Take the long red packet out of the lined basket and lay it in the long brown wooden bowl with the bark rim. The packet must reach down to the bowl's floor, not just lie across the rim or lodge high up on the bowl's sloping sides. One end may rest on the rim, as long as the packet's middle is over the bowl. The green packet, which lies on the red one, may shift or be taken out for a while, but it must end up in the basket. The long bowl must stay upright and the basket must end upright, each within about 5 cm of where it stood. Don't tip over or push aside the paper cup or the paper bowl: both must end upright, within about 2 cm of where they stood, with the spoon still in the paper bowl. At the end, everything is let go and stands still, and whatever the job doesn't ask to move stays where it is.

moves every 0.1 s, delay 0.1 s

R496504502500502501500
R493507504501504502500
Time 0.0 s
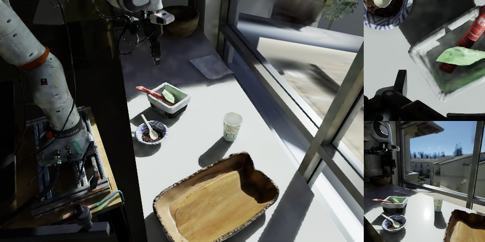C544 R470652502501599487475513596088e381545440

R482518511502510504500
R473528518503515506500
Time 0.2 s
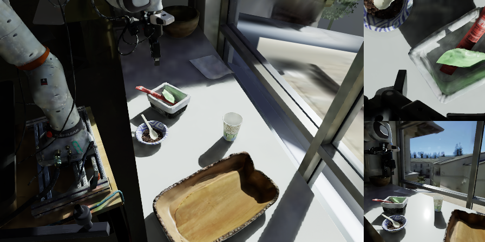C544 R469653502499599487477512597088e382545440

R463539526505521508500
R457546530506525509500
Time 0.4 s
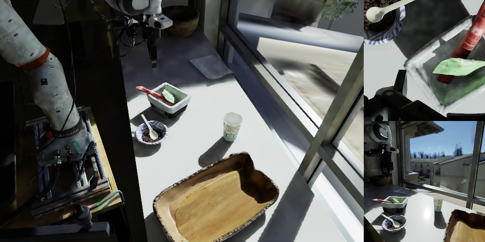C544 R465657504495599489483510598088e383545441

R457546530507526508500
R459544527506525508500
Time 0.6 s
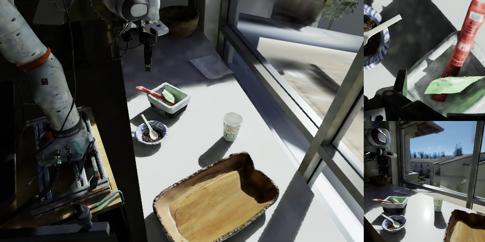C544 R458664509489599493495507600088e384545442

R466536523506522506500
R472530519505519505500
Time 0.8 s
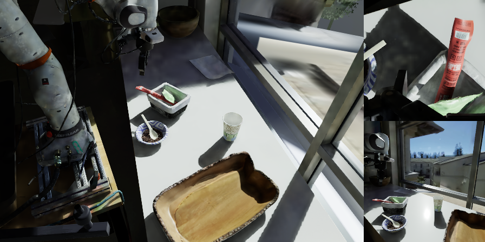C544 R452670512484599497506504600088e386545444

R480521515504514503500
R486514511503510502500
